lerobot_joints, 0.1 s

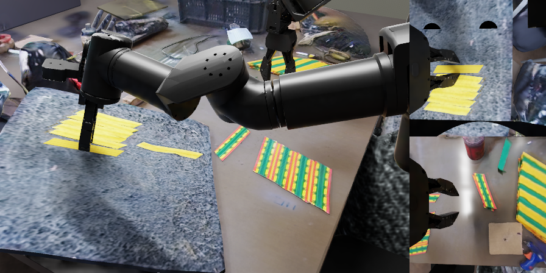R joints -121 -47 138 -111 137 -46 -44, 432 -278 108, 0 0 -100, -100 -1 0, 53. L joints -78 26 -53 -36 124 47 74, 674 319 138, 23 17 -96, 59 -81 0, 34. Camera 6 847 701, 44 -70 -56, -85 -53 0
{"right_j1.pos": -121.4, "right_j2.pos": -46.9, "right_j3.pos": 138.3, "right_j4.pos": -111.0, "right_j5.pos": 136.8, "right_j6.pos": -46.4, "right_j7.pos": -43.8, "right_grip.pos": 50, "left_j1.pos": -78.2, "left_j2.pos": 26.1, "left_j3.pos": -53.4, "left_j4.pos": -35.7, "left_j5.pos": 123.8, "left_j6.pos": 47.3, "left_j7.pos": 74.2, "left_grip.pos": 32}

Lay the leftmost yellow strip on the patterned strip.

{"right_j1.pos": -121.4, "right_j2.pos": -46.9, "right_j3.pos": 138.3, "right_j4.pos": -111.0, "right_j5.pos": 136.8, "right_j6.pos": -46.4, "right_j7.pos": -43.8, "right_grip.pos": 49, "left_j1.pos": -78.6, "left_j2.pos": 25.2, "left_j3.pos": -54.3, "left_j4.pos": -33.5, "left_j5.pos": 122.8, "left_j6.pos": 47.5, "left_j7.pos": 72.4, "left_grip.pos": 31}
